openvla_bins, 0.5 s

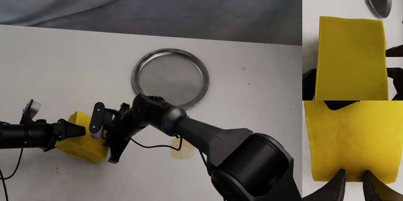R -119 110 723, -51 41 76, 12 -84 54, 20. L -211 95 703, 78 7 62, 60 -35 -72, 89. Camera 734, 0 -52 -85

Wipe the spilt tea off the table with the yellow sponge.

128 128 128 128 128 128 52 134 131 132 128 128 128 128
